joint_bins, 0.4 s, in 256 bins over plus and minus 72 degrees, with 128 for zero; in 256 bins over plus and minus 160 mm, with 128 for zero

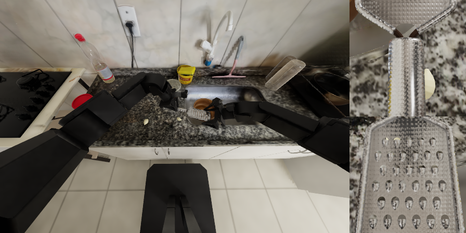R joints -31 51 58 -98 -46 34 24, 475 -138 75, 21 75 -62, 96 -26 0, 85. L joints 46 -19 -53 76 54 -64 -70, 518 13 90, -12 -48 -87, -96 26 -1, 20. Torso joints 20. Base. Camera 219 24 520, 50 0 -87, -1 -100 0

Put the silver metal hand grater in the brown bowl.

128 128 128 129 129 128 128 114 128 128 128 128 128 128 128 0 128 128 128 128
